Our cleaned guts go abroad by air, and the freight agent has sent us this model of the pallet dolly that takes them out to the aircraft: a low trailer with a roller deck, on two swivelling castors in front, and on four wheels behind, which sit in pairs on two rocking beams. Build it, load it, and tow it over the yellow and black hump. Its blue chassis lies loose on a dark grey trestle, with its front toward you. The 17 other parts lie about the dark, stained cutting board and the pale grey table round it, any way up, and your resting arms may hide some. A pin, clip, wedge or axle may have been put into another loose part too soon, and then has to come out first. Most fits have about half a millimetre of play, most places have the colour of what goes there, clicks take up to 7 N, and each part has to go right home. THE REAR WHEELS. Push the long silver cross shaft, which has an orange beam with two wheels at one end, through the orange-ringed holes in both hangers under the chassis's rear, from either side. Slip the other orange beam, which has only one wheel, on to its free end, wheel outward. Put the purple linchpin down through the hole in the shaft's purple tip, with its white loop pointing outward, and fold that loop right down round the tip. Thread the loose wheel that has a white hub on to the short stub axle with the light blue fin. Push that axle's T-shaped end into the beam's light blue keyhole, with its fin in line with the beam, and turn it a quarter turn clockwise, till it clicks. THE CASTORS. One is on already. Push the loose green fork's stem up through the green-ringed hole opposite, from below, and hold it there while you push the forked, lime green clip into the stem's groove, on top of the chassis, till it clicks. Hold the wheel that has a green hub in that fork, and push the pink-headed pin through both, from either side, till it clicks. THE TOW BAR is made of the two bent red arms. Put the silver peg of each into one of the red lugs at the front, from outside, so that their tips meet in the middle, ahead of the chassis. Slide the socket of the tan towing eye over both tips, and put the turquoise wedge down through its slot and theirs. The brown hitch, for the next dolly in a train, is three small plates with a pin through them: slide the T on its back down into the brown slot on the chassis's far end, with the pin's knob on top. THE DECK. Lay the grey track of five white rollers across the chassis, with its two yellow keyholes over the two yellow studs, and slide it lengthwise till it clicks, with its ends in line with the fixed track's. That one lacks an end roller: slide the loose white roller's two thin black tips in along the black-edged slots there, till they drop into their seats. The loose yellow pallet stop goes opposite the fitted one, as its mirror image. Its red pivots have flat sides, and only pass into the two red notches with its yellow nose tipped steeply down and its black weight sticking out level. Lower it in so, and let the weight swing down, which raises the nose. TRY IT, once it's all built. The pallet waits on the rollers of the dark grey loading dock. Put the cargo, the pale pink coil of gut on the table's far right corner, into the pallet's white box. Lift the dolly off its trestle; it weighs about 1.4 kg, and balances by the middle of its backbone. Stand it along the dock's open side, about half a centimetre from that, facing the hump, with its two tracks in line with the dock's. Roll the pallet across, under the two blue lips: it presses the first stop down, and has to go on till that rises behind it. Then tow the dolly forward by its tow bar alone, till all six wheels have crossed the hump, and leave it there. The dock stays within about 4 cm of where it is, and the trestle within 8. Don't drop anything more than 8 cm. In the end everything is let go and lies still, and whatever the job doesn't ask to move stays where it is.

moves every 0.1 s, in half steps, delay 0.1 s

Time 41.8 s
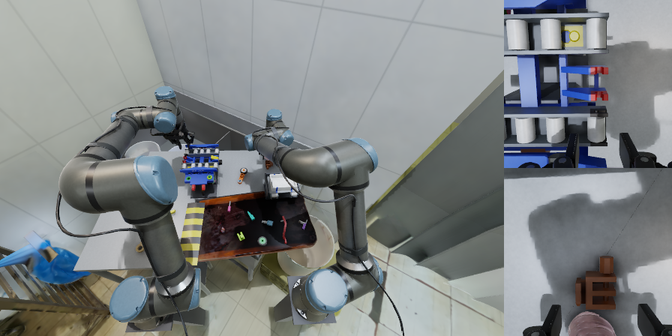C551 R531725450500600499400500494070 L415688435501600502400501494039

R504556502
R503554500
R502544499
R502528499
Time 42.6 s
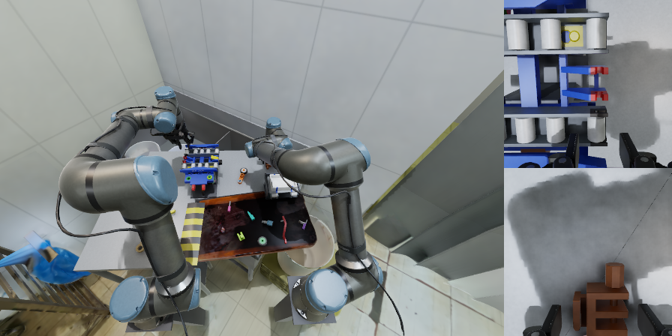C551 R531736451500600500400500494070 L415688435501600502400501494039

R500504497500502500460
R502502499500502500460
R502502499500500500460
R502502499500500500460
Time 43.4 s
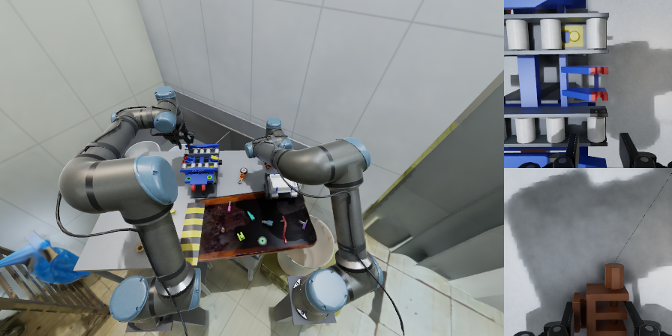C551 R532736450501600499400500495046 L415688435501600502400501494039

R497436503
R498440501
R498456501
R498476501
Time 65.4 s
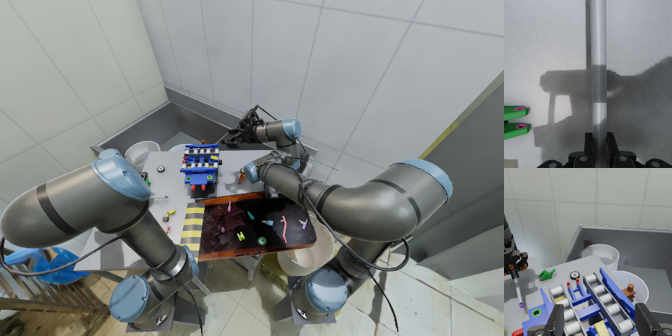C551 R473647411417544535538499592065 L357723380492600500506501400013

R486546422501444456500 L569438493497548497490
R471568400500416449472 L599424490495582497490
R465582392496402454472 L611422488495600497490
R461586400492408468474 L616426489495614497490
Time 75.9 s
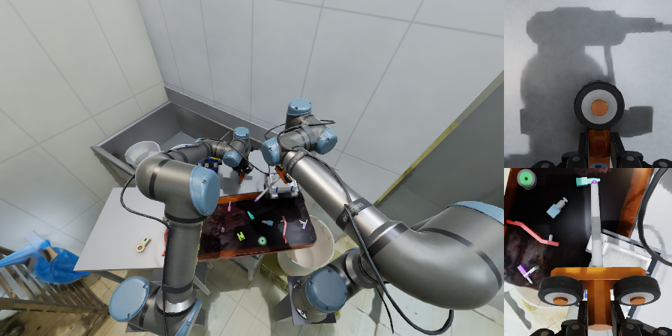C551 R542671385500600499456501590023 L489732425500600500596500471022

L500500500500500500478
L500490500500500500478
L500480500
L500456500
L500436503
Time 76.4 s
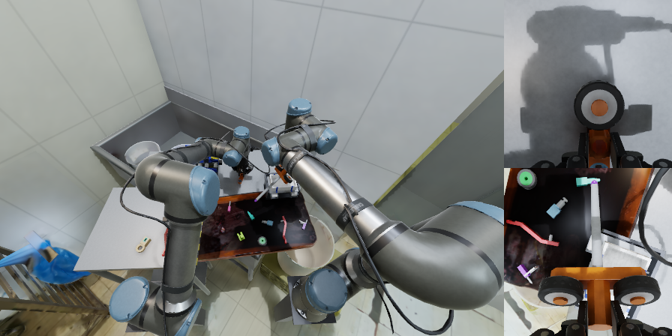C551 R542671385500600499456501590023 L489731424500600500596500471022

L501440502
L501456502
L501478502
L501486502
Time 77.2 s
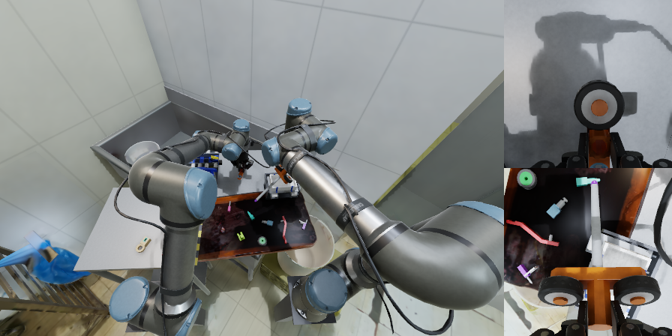C551 R542671385500600499456501590023 L489721425500600500596500471022

hold
L497490493503500500490
L493482482506500501490
L483468457524498501490
L474462436540494501490
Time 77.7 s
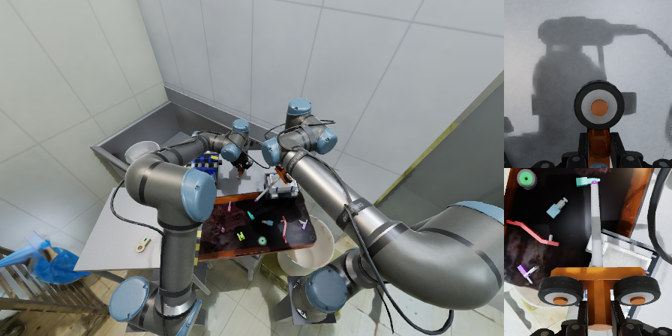C551 R542671385500600499456501590023 L488718422500600505596502471022

R495508509 L464458411564488500490
R491514520 L460460399576486498490
R478534546498504507490 L458468393583482492490
R482526538498504507490 L468480425558486492490
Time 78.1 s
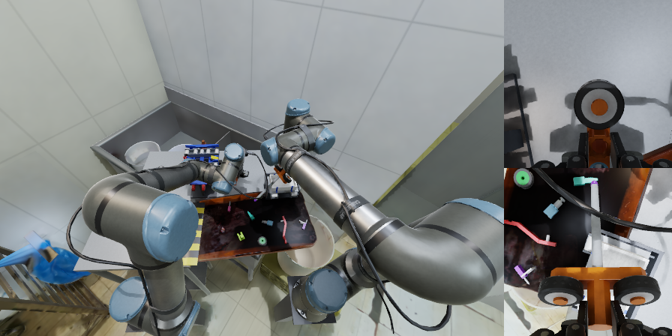C551 R540674389500600499457500590023 L481711404498588548598511483022

R473536550496506511490 L472486430555484489490
R483520529499502506490 L480488449539488491490
R466544560493512521490 L468492425553484483490
R456558579491518533490 L468498431553484480490
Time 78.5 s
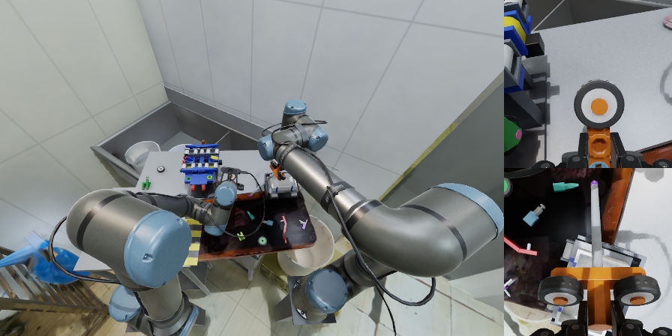C551 R536679396493600498460499591023 L476708393499569573600508495022

R464552570490516529490 L471502436546486484490
R463550568491518533490 L482506461527492489490
R456556579488524543490 L485510478515496493490
R441580609485532558490 L490512485509498495490
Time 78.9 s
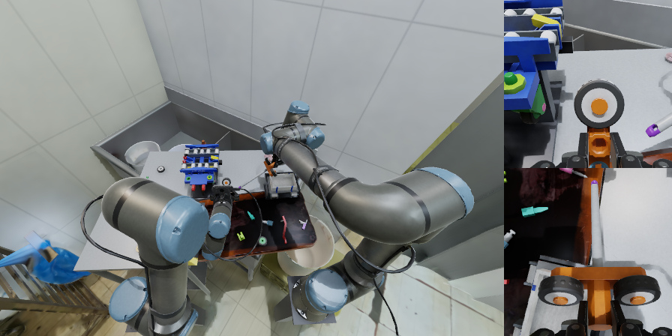C551 R530688408473596493470498595023 L472708384499551586600499502022

R441578609485530558490 L495508494
R442578610487524554490
R442578610489522550490
R450572597492514535490
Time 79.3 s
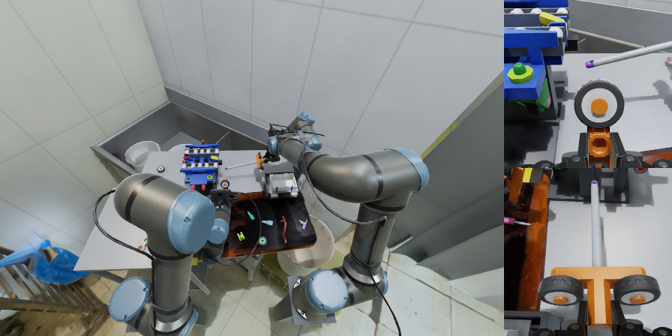C551 R519703428440580494488499599023 L471709383498549587600498503022

R455564585496510524490
R471544559498504510490
R480532539499502506490
R491512518
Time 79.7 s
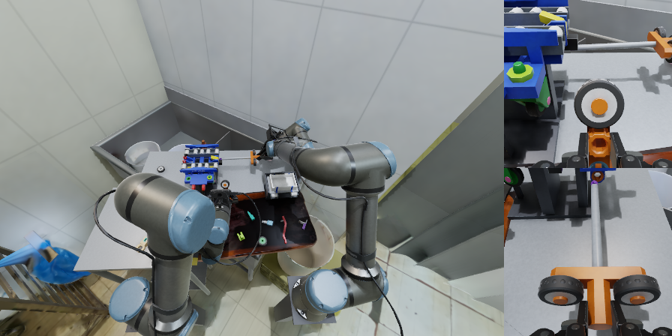C551 R512714443429570495494501600023 L471710383499549587600498503022

R493506508
hold
hold
hold
hold
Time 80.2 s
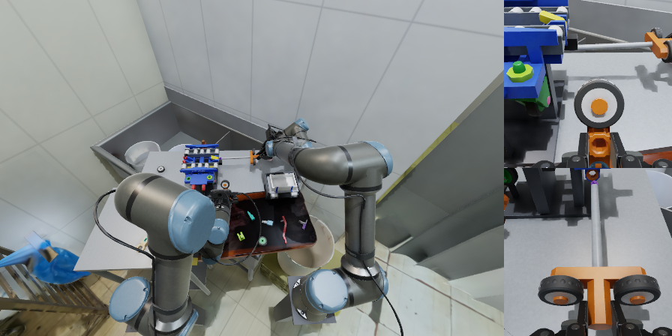C551 R511714444429570495494501600023 L471710383499549587600498503022

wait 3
R492500496500500503490
R483502495499500506490
R482502494
R488504494501500504490
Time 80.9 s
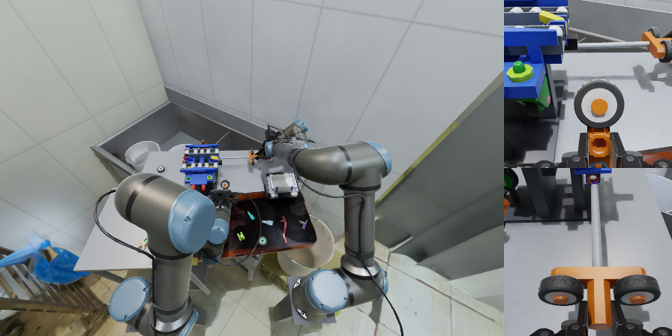C551 R509714444427568495494501600023 L471710383499549587600498503022

R495502497
R496500498
hold
hold
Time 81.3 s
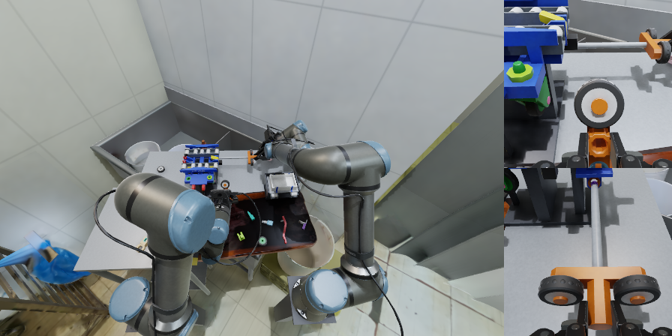C551 R508714443426567496494500600023 L471710383499549587600498503022

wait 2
R499502498
R497502500
R492502499
R490502500
R489502499
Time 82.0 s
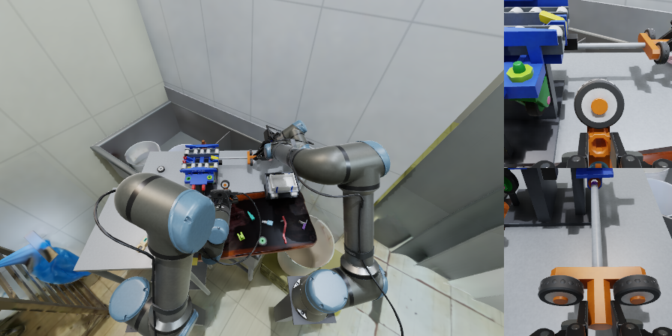C551 R507714443426567496494500600023 L471710383499549587600498503022

R492502499
R492500499
R493500501
R496500501
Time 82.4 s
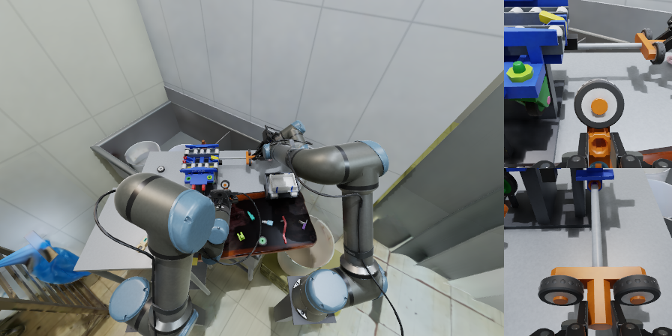C551 R505715443426567496494500600023 L471710383499549587600498503022

hold
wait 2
R490500500
R482500499
R470500498
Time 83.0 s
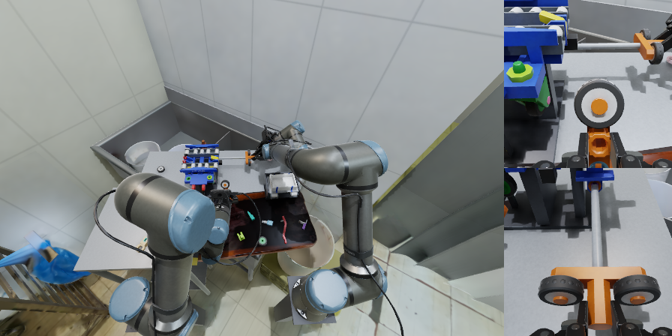C551 R503715443426567496494500600023 L471710383499549587600498503022

R468500498
R465500498
R465500498
R465500498
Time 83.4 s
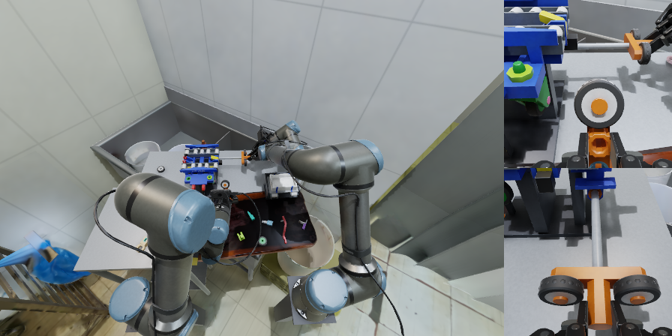C551 R498715442426567496494500600023 L471710383499549587600498503022

R465500498
R465500498
R465500498
R464498500
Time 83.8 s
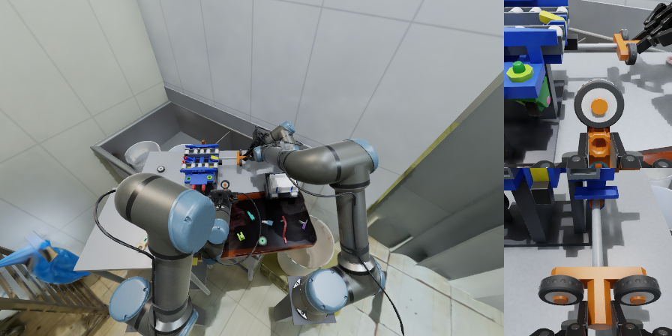C551 R491715442426567496494500600023 L471710383499549587600498503022

R464498500
R464498500
R465500498
R468500498
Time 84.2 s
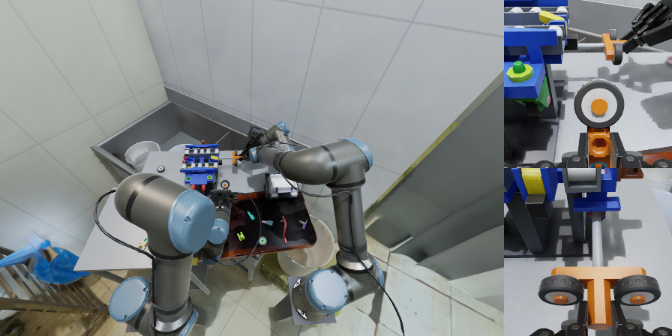C551 R484715442426567495494500600023 L471710383499549587600498503022

R473500498
R482500499
R490500500
R496500501
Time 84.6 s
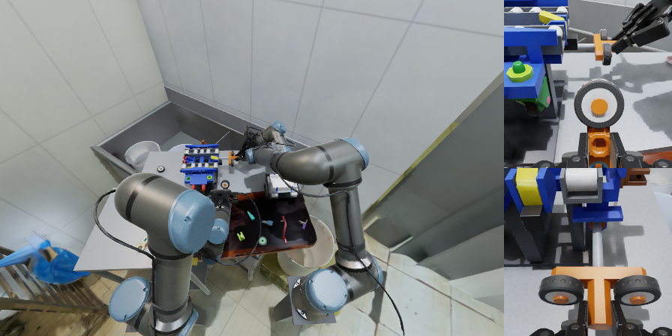C551 R481715441426567495494500600023 L471710383499549587600498503022

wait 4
R493498501
R487498500502498499490
R479498499
R477500500
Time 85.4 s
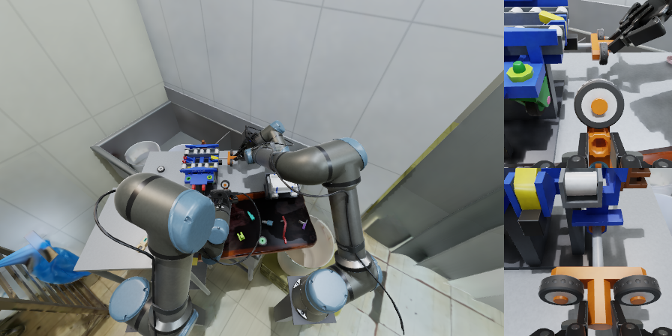C551 R479714442426568496494500600023 L471710383499549587600498503022

R479502499
R484500500
R489500499
R489500499
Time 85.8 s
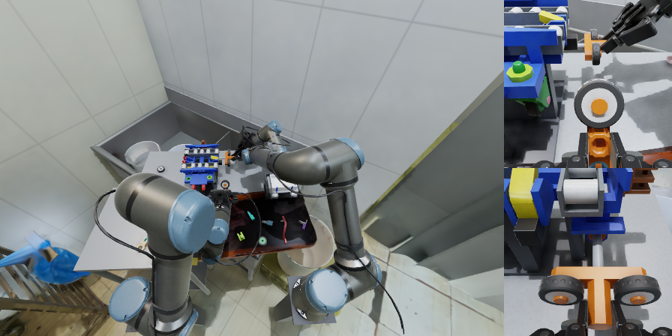C551 R475714441427568495493500600023 L471710383499549587600498503022

R492500499
R492500499
R496500498
hold
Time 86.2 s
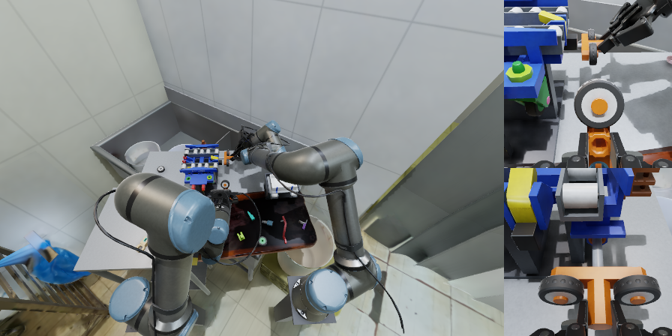C551 R474714441427568495493500600023 L471710383499549587600498503022

hold
hold
R490500498
R480500498
R469500497
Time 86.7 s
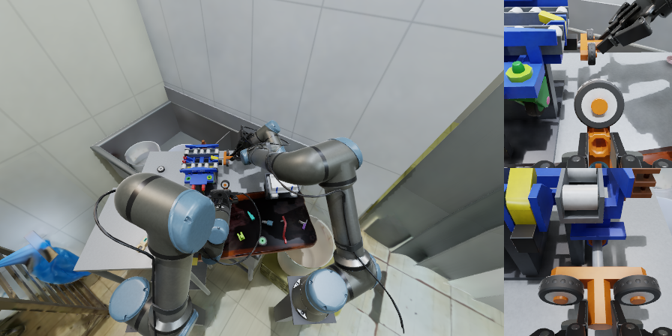C551 R472714441427568495493500600023 L471710383499549587600498503022

R465500498
R462500497
R462500497
R469500499
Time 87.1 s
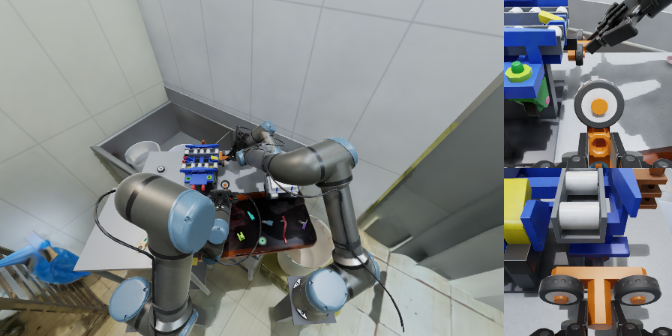C551 R466714441427568496493500600023 L471710383499549587600498503022

R476500499
R486500498
R492500499
R494500499
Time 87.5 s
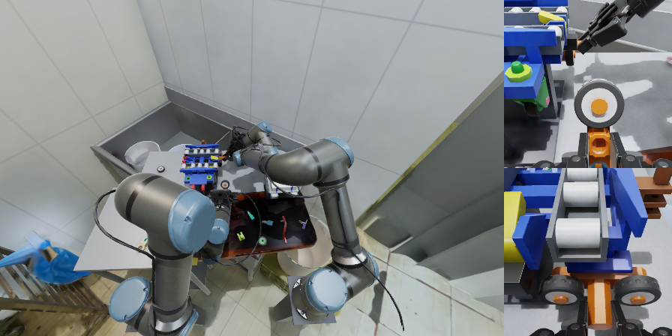C551 R463714441427568495493500600023 L471710383499549587600498503022

hold
hold
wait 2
L500488500498500501490
L500476500497500503490
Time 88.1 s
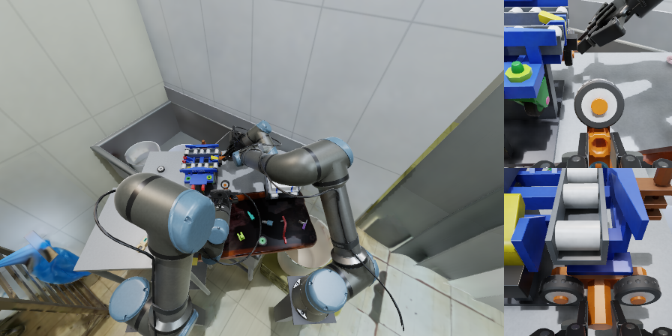C551 R463714441427568495493500600023 L471710383498549587600498503022

L498450501486504508490
L497436503477508516490
L491430508461516521490
L488448504464516519490
